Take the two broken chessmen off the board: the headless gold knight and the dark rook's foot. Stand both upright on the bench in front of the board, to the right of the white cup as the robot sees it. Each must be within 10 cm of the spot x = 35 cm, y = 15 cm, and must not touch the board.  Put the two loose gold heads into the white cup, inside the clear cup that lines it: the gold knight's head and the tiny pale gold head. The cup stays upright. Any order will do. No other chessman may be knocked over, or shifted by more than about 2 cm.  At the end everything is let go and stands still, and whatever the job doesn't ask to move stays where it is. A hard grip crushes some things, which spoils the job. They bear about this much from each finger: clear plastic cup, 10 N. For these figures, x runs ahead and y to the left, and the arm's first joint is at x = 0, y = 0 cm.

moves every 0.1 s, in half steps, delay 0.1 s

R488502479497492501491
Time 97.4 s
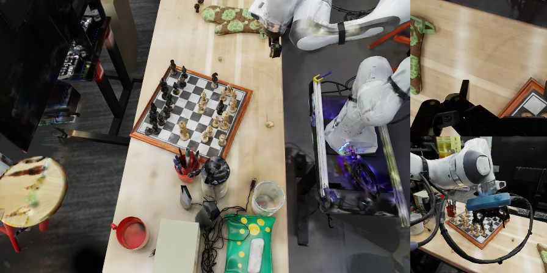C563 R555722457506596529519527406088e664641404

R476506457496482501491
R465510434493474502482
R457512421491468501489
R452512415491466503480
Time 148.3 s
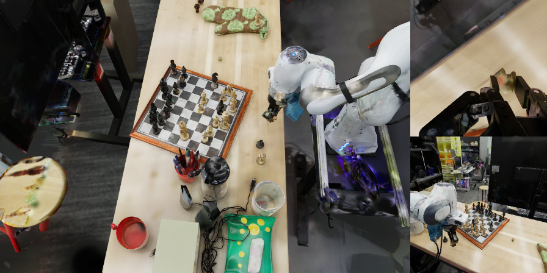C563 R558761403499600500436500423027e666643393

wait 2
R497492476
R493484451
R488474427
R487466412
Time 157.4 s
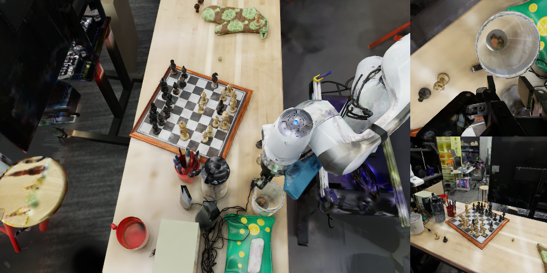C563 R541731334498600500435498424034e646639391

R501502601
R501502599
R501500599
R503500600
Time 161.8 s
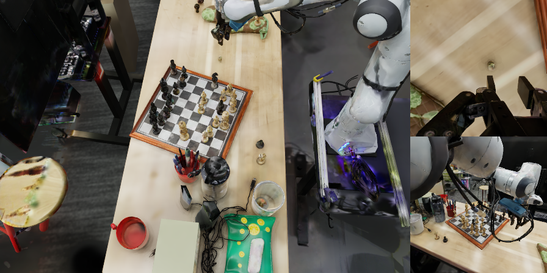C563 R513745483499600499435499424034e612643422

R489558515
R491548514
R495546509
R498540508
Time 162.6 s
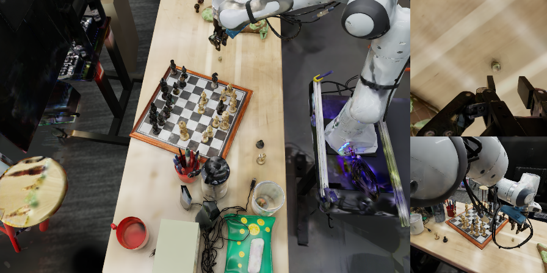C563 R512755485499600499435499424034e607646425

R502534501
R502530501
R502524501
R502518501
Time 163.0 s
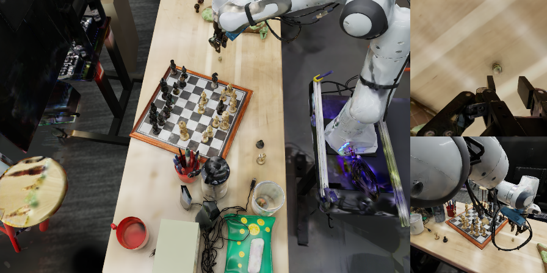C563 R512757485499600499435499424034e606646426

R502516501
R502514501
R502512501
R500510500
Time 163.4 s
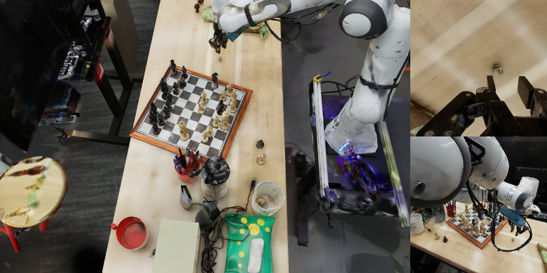C563 R512759485500600499436499423034e606646426

R500504500
hold
hold
hold
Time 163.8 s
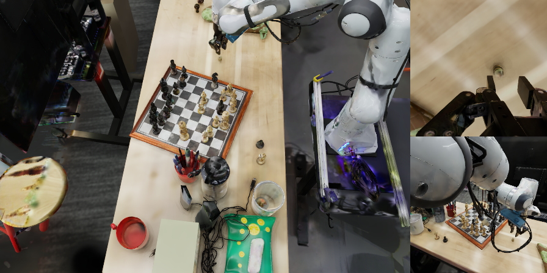C563 R512759485500600499436499423034e605647426

hold
R497518503
R494540506
R494562506
R494578504
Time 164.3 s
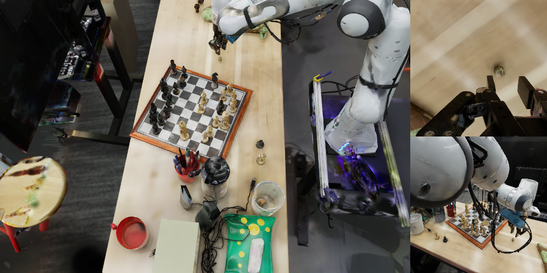C563 R511763485499600500436500423034e604648427

R497570503
R497556501
R497532501
R498512499
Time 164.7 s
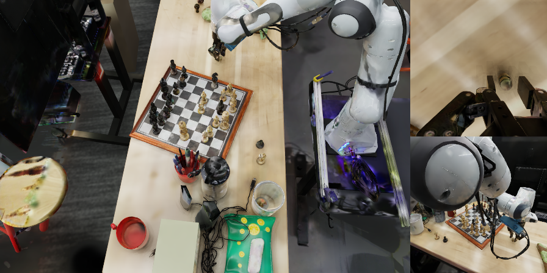C563 R511772486500600500436500423034e600650429

hold
hold
hold
hold
R500498500500500500466
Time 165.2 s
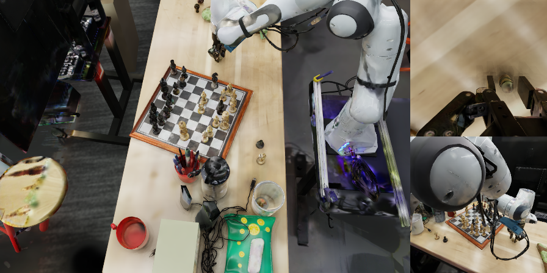C563 R511773486500600500436500423034e600650430

R500498500500500500466
R500498500500500500468
R500498500500500500478
R500498500500500500486
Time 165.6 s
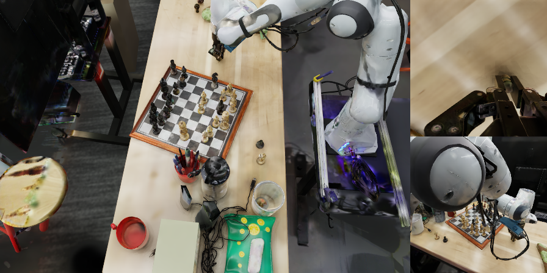C563 R511773486500600500436500423015e600650429

R500498500500500500486
R500498500500500500486
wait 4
R500488500
R500478500
R501456498
R501438498
R506426496
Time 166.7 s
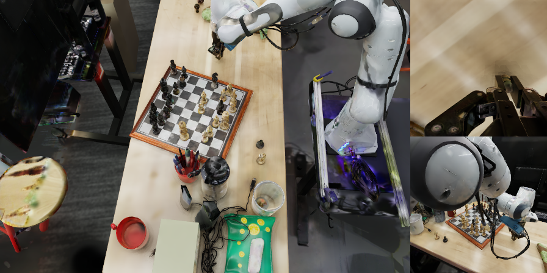C563 R510767487498600501436500423015e602649428

R508422494
R508444494
R510468495
R510490495497500495490
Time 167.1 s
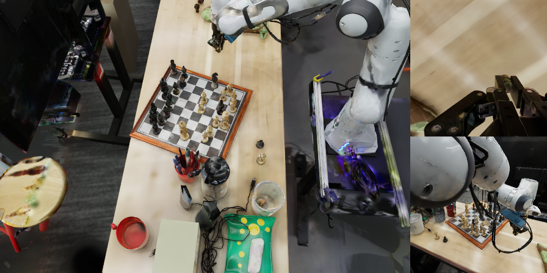C563 R510759486497600501436499423015e604647426

R508502494498500493490
R508506494498500493490
R508506494498500493490
R505504497
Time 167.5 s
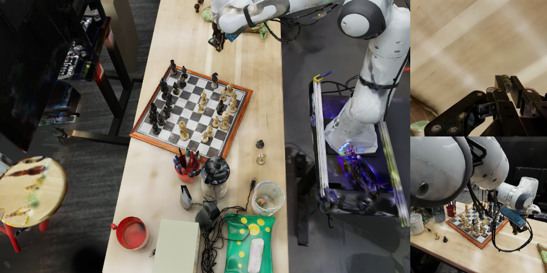C563 R511759485499600500437500423015e605647426

hold
hold
R497500503
R497502503
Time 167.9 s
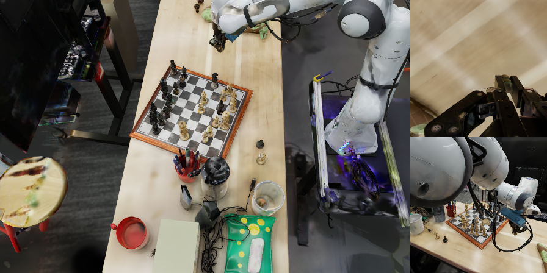C563 R511759485500600500437501422015e605647426

R497504503
R497504501
hold
hold
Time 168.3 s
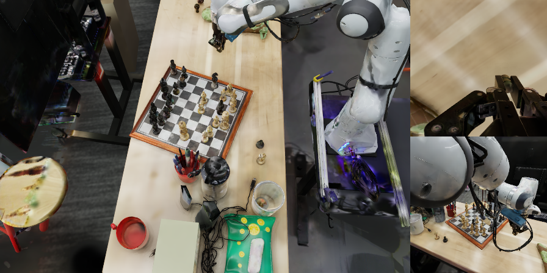C563 R511759486501600500436501423015e604647426

hold
hold
hold
R501468496
R503436490
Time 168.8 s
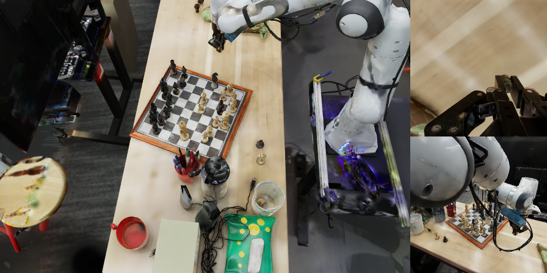C563 R511759486501600500436501423015e605647426

R507408473
R513388454
R521394435
R527408423
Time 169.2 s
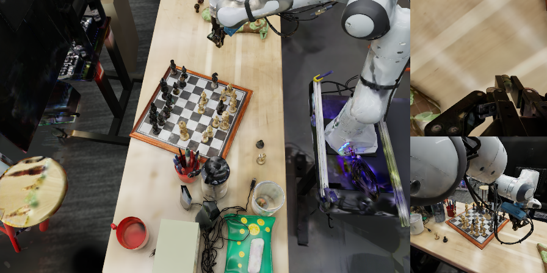C563 R510744481501600500436501423015e609644422

R531430411
R535450404
R539466399
R542474396
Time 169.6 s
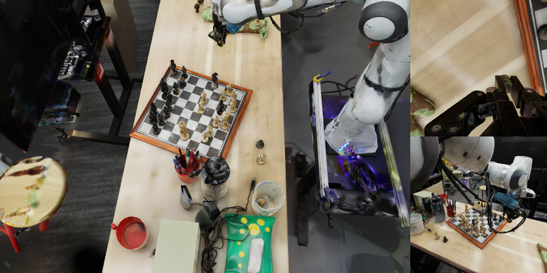C563 R511736470501600500436501423015e616641417

R545480395
R547484395
R547490395
R547494395
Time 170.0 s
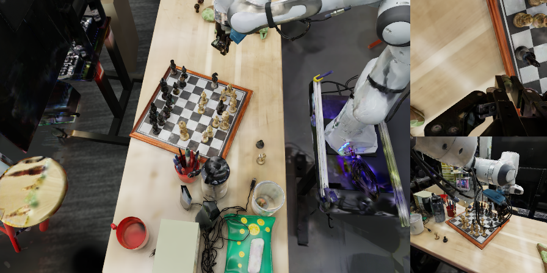C563 R515733454501600500436501423015e624639411

R547496393
R546498393
R545500395
R543502394
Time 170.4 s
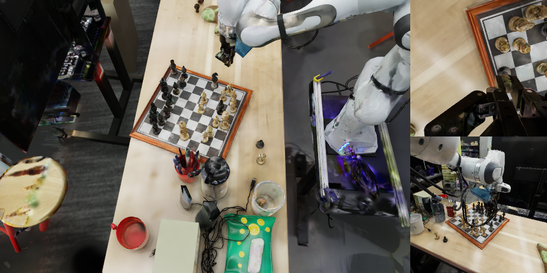C563 R518732441502600501436502423015e629637407

R543502394
R541502393
R541502393496502505490
R541502393496502505490
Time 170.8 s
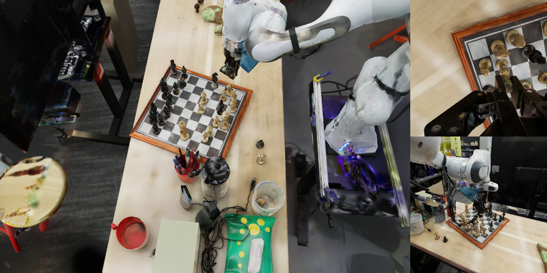C563 R521732426502600502437503423015e636637404

R540502395496502505490
R540502395
R540504395
R540504397
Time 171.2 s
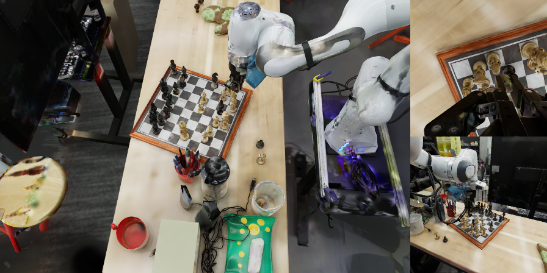C563 R525732409501600502437502423015e642637401

R540504397
R539504399
R539504401
R539506401
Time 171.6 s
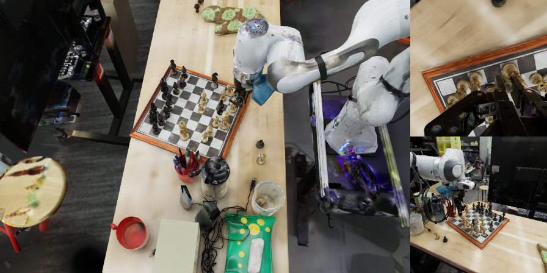C563 R528732396501600502437502423015e645638399

R539506401
R539506401
R538504403
R540504404
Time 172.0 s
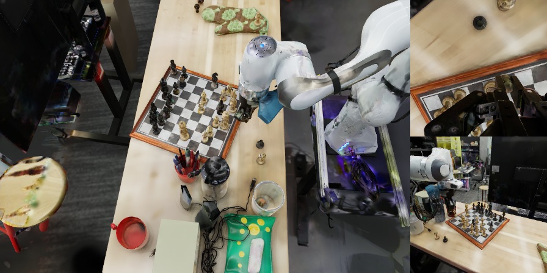C563 R531732381500600502437501423015e648638397

R539504406
R537504405
R537504405
R534504404
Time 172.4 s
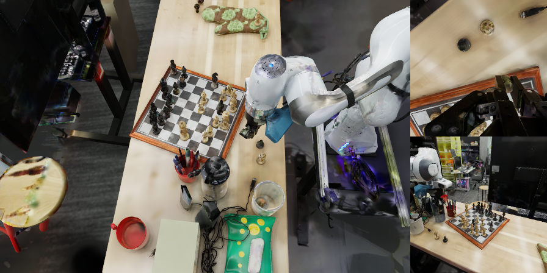C563 R536732365500600502437502423015e650638396

R532502403
R528500402
R526500401
R522502400
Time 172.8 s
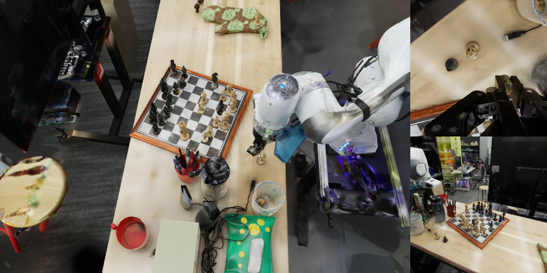C563 R540732353499600503437501423015e650639395

R521504397
R521506397495502496490
R514508425495502496490
R512508430495502496490
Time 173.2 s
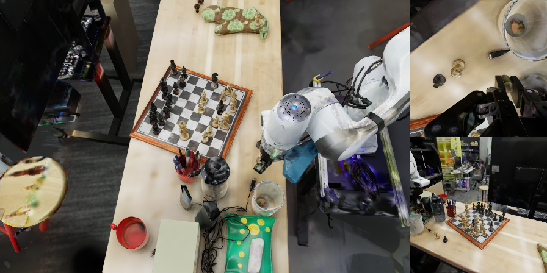C563 R543732338498600503436501423015e648638394

R510508438495502496490
R510506438495500496490
R509506448
R508506456
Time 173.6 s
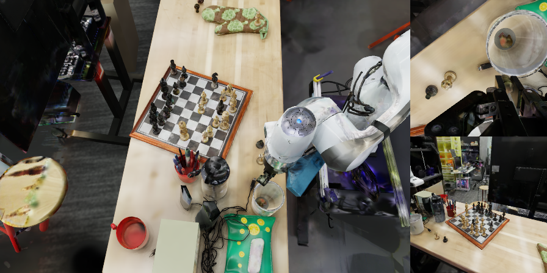C563 R544732331499600502436501423015e646638393

R506506462
R505508466
R506508470
R505508472
